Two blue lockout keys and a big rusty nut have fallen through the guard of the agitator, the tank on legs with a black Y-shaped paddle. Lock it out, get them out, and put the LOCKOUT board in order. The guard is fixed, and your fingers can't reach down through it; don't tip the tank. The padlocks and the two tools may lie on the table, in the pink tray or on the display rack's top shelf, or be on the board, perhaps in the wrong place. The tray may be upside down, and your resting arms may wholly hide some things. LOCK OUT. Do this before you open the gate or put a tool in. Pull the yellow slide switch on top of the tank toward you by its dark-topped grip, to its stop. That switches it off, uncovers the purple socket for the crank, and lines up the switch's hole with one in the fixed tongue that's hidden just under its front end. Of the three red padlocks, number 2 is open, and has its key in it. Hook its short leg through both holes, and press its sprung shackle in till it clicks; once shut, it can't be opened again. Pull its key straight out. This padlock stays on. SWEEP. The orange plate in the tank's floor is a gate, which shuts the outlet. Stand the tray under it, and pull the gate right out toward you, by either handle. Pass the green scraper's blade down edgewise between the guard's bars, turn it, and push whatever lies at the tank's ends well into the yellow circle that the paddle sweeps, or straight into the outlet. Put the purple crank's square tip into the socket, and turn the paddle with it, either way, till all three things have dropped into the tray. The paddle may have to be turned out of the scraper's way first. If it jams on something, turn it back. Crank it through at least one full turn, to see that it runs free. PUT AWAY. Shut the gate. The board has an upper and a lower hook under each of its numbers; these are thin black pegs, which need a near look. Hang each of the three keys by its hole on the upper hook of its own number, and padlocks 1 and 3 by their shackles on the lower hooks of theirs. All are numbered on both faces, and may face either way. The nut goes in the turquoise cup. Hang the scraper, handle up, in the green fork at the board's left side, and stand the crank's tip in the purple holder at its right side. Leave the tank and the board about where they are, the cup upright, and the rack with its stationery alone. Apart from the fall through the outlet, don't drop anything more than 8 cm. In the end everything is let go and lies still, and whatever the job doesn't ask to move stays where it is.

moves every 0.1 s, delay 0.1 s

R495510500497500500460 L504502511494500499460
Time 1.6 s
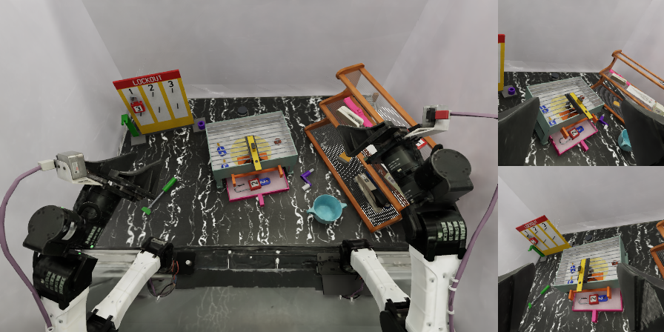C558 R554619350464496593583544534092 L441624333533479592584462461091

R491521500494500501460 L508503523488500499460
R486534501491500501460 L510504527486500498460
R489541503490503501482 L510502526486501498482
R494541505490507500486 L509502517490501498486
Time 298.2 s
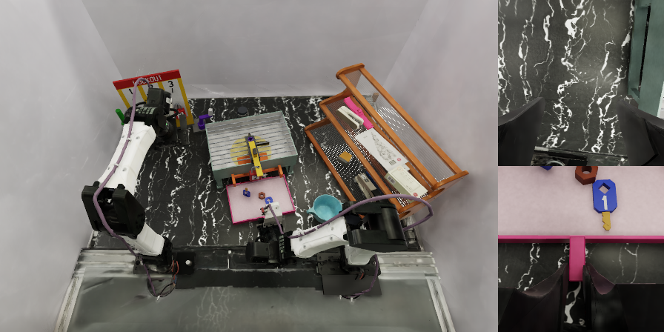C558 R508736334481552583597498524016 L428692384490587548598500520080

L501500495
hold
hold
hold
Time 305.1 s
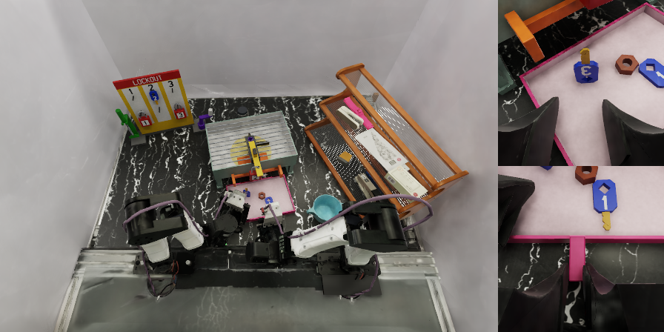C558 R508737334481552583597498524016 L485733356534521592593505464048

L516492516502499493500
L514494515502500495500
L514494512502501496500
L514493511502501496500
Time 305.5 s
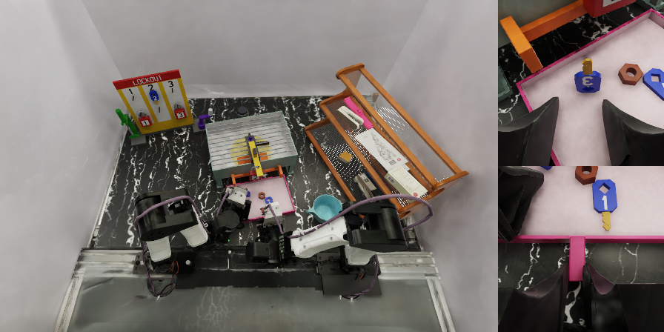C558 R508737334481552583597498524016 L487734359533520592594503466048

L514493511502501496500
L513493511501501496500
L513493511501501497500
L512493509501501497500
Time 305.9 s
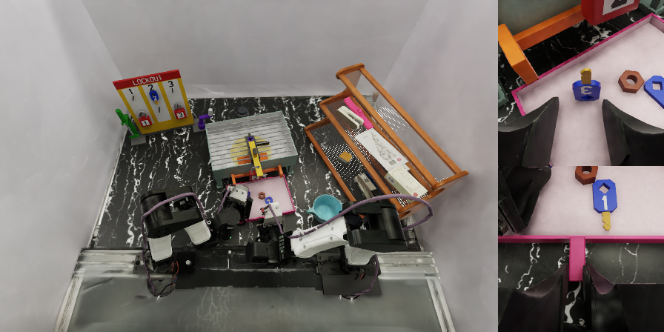C558 R508737334481552583597498524016 L488734362533519592594501466048

L511494506501501497500
L509495504
L508495503
L508493503
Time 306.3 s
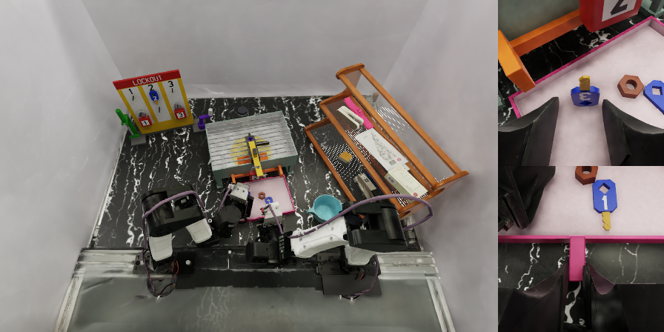C558 R508737334481552583597498524016 L489734363534519592594501465048

L508493503
L507494503
L505495502
L502498501
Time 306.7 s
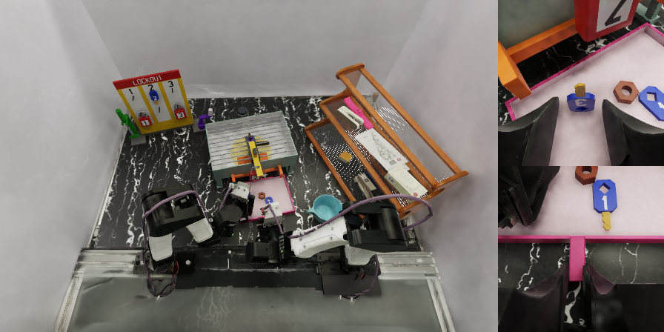C558 R508737334481552583597498524016 L491732364535518592594499465048

hold
hold
hold
L500500500500500501460
L500500500500500501460
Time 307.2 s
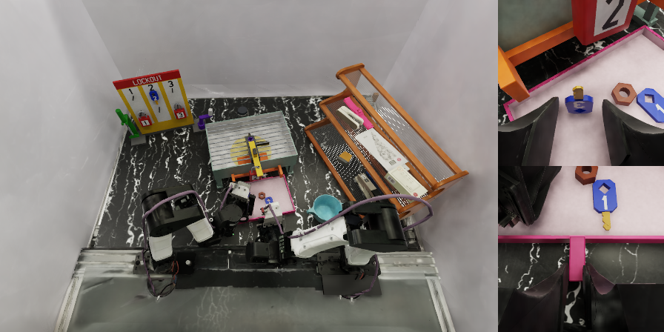C558 R508737334481552583597498524016 L491732364535517592594499465038

L500500500500500501462
L500500500500500500474
L499501500500500500474
L499501500500500500474
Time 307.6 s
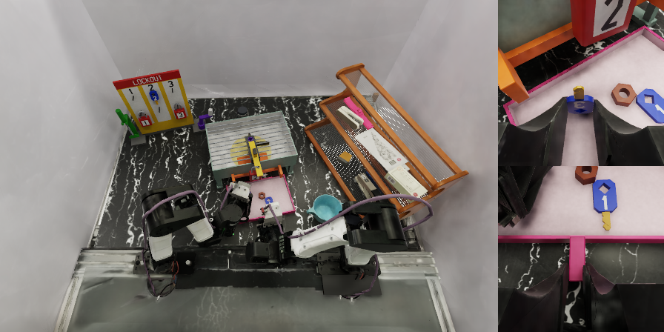C558 R508737334481552583597498524016 L491732364535517592594499465027

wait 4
L498493496
L497486493
L493476483
L488470475
L472477474501498507490
L457490480501496514490
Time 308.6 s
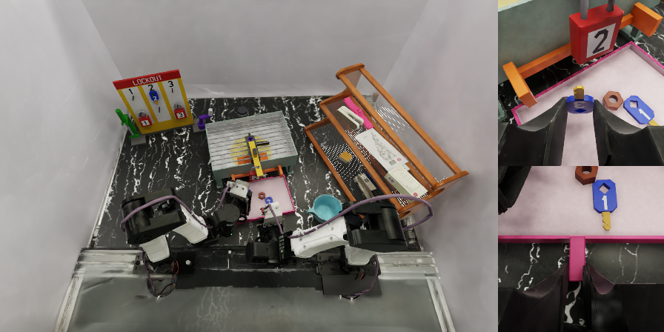C558 R508737334481552583597498524016 L492720359538512592592495462027

L449503489500494518490
L446508496501493523490
L445506500502493525490
L448506502503494525490
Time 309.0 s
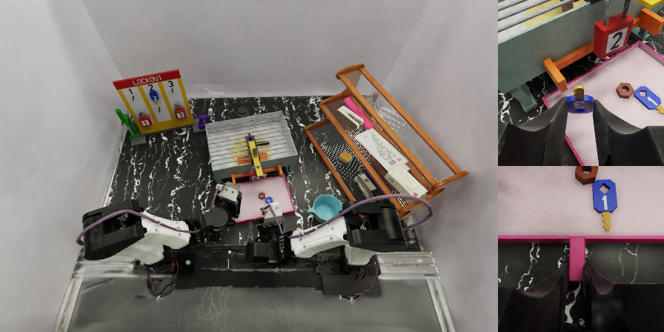C558 R508737334481552583597498524016 L480716357534513593594506465027

L445504506503493528490
L446502507503494530490
L456505505502495527490
L458504507501496529490
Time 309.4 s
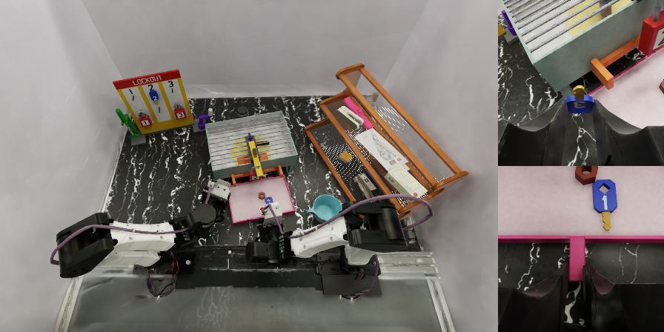C558 R508737334481552583597498524016 L466710361524511596594524474027

L460504509500496532490
R500500496500498500490 L459499514499496534490
R499500492500496500490 L462490517500496534490
R497500489500492500490 L472483520500497533490
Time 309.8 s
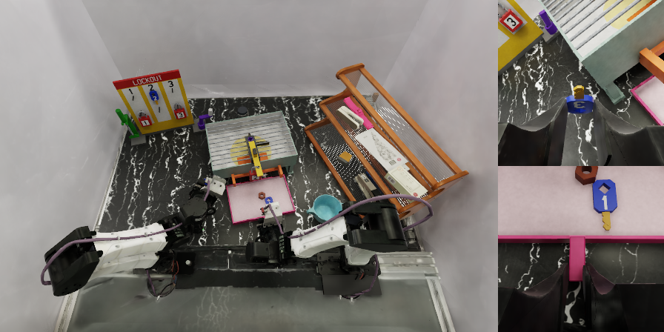C558 R508737334481552583597498524016 L453708365514514598586548481027

R494501487500488500490 L478478523500498533490
R488501488500484500490 L483477527499498532490
R482501490500481500490 L484477529498498532490
R481500491499484500490 L487476531498498531490
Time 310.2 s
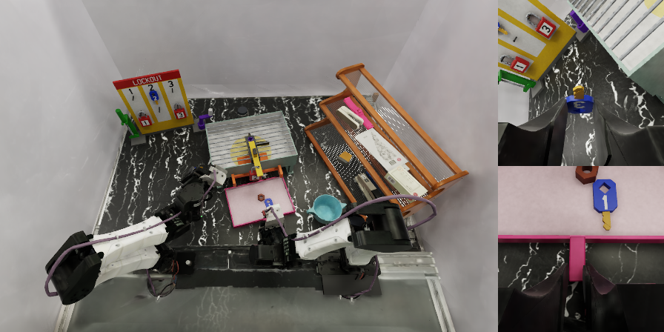C558 R508737331474551582595497532016 L447700373504516599570570486027

R483499492499488500490 L489474532498498531490
R487498493499491500490 L492474534497498530490
R491499495499494500490 L493473536497498530490
R492499495499495500490 L493473538496497529490
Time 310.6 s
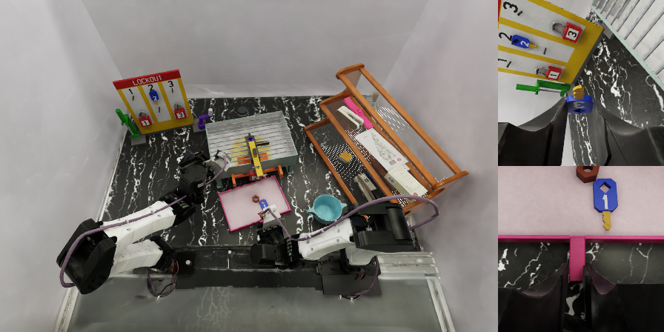C558 R506737330469552580592497538016 L444692384495517598548587487027

R493499496499495500490 L492474538496497529490
R494499496500496500490 L495482526496498521490
R496499497500497500490 L494483526496498521490
R498499498 L494483529495498522490
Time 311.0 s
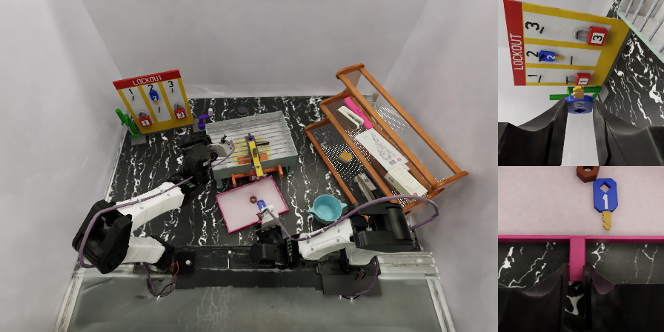C558 R504737330466552578591497541016 L443685395488518598527595486027

L494486525496498518490
L492486529495497519490
L492486530494497521490
L493486527495497517490
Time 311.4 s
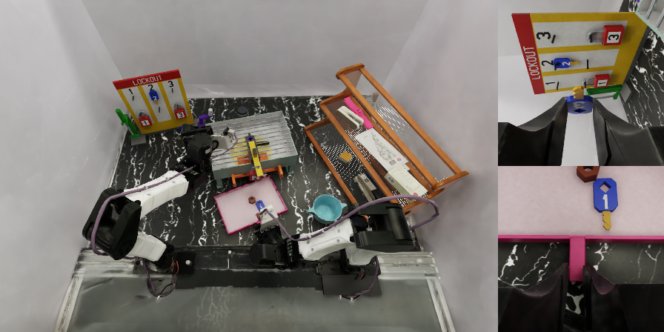C558 R504737329465552578590497543016 L441681404482519597510598483027

L491487530494496519490
L488489530493496520490
L489490527494496518490
L485492530493496519490
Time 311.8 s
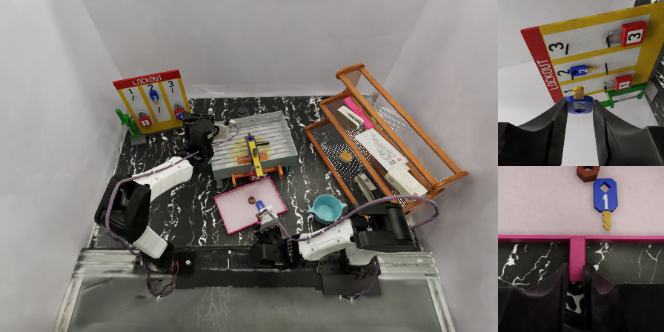C558 R504737329465552578590497543016 L439677415476519595494598479027

L484493530492496520490
L486492528493496518490
L487495527494496515490
L489498522494497512490
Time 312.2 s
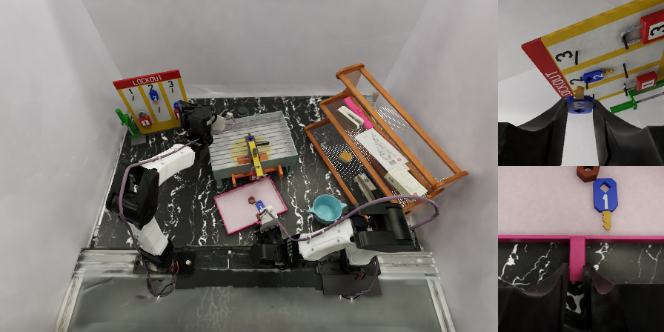C558 R504737329465552578590497543016 L435676425469519593479594474027

L491498521495497510490
L491499518496497508490
L494499512497498506490
L496500509497498503490
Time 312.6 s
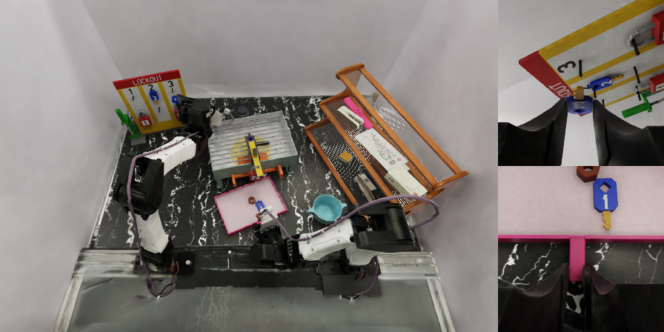C558 R504737329465552578590497543016 L433676431466520592472591470027

L497499508498498502490
L497498509
L496500509
L496502508499497500490
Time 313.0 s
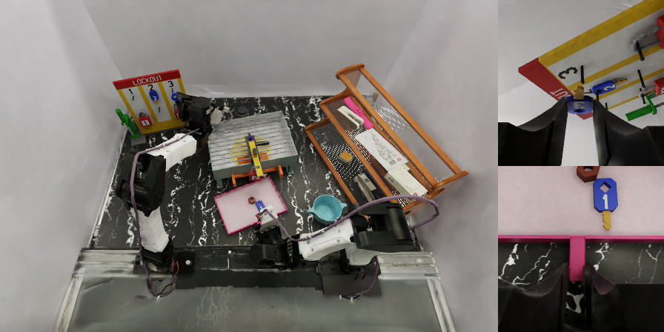C558 R504737329465552578590497543016 L432676434465520591471591469027

L497502508
L498501506
L498500503
L498499500
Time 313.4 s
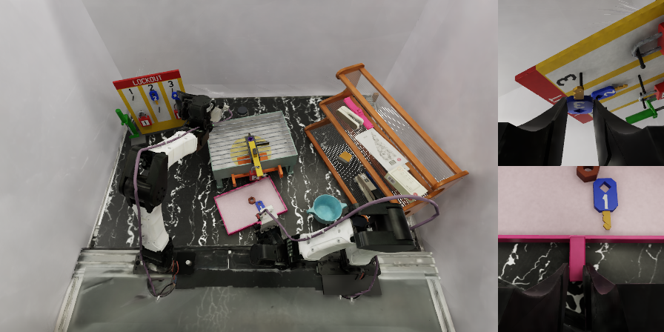C558 R504737329465552578590497543016 L432677436464520591471591469027

L498498500
L498498499
L498498499
L499498499
L499499499
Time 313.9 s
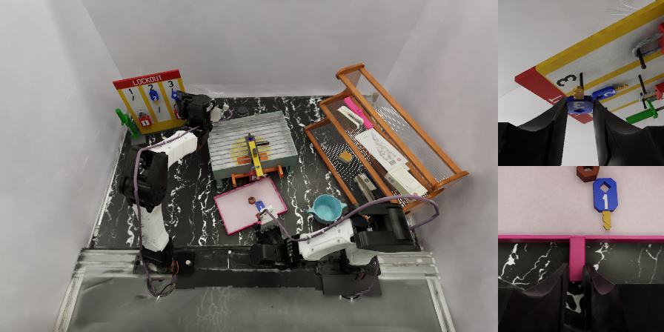C558 R504737329465552578590497543016 L432677437464520591471590468027

L498499499
hold
hold
hold
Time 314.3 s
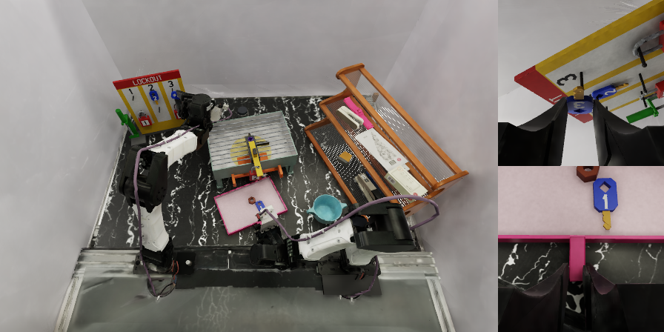C558 R504737329465552578590497543016 L432677436463521591471590468027

hold
hold
L498501503
L496502506500499500490
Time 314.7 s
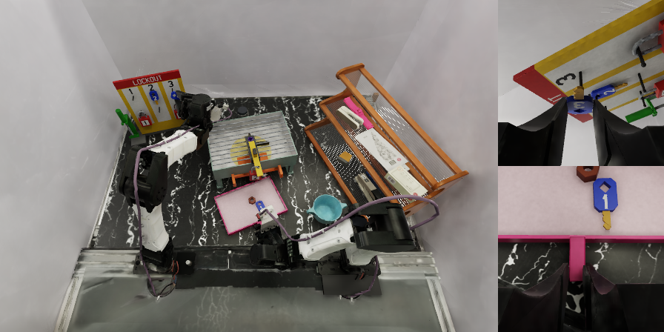C558 R504737329465552578591497542016 L431677436463521590472590468027

L494503509
L494504510500498500490
L496505507
L498504507
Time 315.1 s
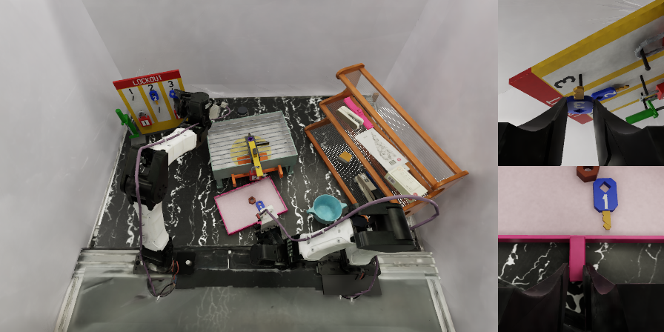C558 R504737329465552578591497542016 L429677439461520590473591467027

L499504508
L498503509500499500490
L498504508
L500504505
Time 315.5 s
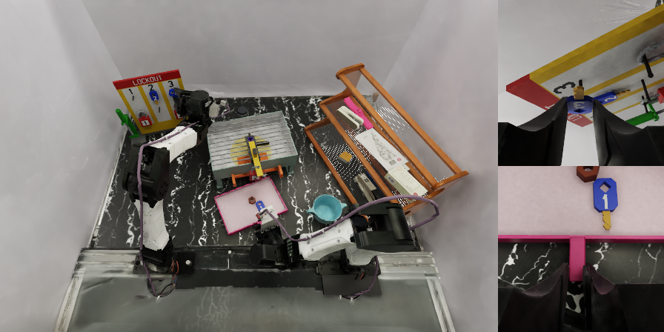C558 R504737329465552578591497542016 L429677441460520589473591468027

L500504502
L501502501
L501502501
L501502501
L501502501
L501502501
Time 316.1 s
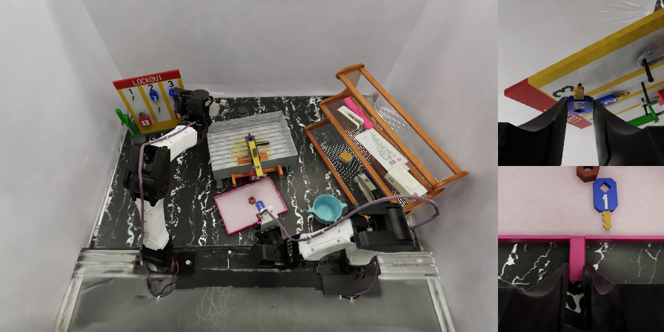C558 R504737329465552578591497542016 L428678441460520589473591467027

hold
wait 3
L500500503
L500500505
L499502508
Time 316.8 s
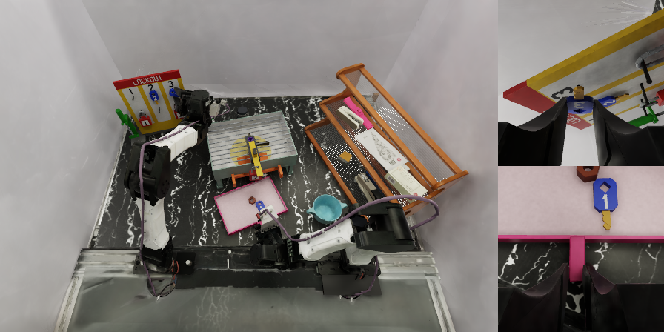C558 R504737329465552578591497542016 L429678442460520589473591467027

L497504508500499500490
L496505509
L497504506
L498502503
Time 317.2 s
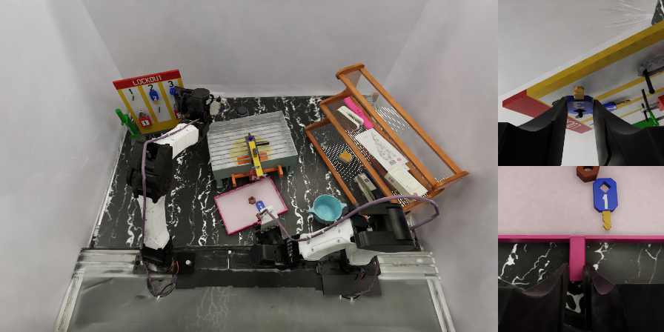C558 R504737329465552578591497542016 L428680445459520589474591467027

hold
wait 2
R500500500500500500529 L499499500501500500522
R500500500500500501529 L499499500501500500522
R500500500500500501527 L499499500501500500521
